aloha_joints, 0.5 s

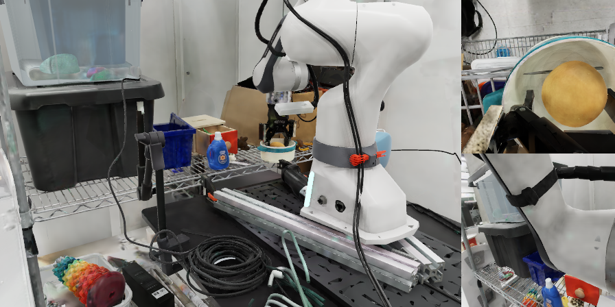R joints -41 49 17 -102 -24 147 -8, 582 -256 35, 0 0 -100, 0 100 0, 75. Camera -555 552 457, 84 -46 -30, -48 -88 0
[-0.716, 0.854, 0.303, -1.787, -0.427, 2.574, -0.137, 0.86]

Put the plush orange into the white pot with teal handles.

[-0.768, 0.682, 0.370, -1.855, -0.369, 2.466, -0.173, 0.85]
